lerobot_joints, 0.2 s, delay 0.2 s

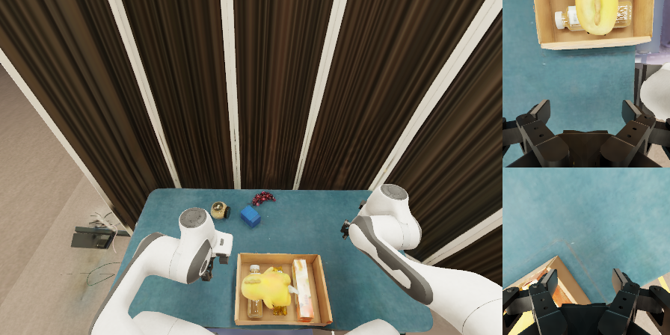R joints 30 -38 -43 -150 -28 118 -9, 364 -350 273, 0 0 -100, -47 -88 0, 66. L joints -10 -60 -2 -170 -2 110 34, 242 193 277, 1 -2 -100, -100 0 -1, 85. Camera -52 29 1120, 68 5 -73, 7 -100 0
{"right_j1.pos": 29.6, "right_j2.pos": -38.0, "right_j3.pos": -42.6, "right_j4.pos": -150.3, "right_j5.pos": -27.9, "right_j6.pos": 117.7, "right_j7.pos": -9.5, "right_grip.pos": 77, "left_j1.pos": -10.4, "left_j2.pos": -59.9, "left_j3.pos": -1.7, "left_j4.pos": -169.6, "left_j5.pos": -2.4, "left_j6.pos": 110.5, "left_j7.pos": 34.5, "left_grip.pos": 100}

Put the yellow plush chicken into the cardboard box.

{"right_j1.pos": 29.6, "right_j2.pos": -38.0, "right_j3.pos": -42.6, "right_j4.pos": -150.3, "right_j5.pos": -27.9, "right_j6.pos": 117.7, "right_j7.pos": -9.5, "right_grip.pos": 78, "left_j1.pos": -9.7, "left_j2.pos": -59.3, "left_j3.pos": -1.1, "left_j4.pos": -168.3, "left_j5.pos": -0.9, "left_j6.pos": 108.8, "left_j7.pos": 34.6, "left_grip.pos": 100}
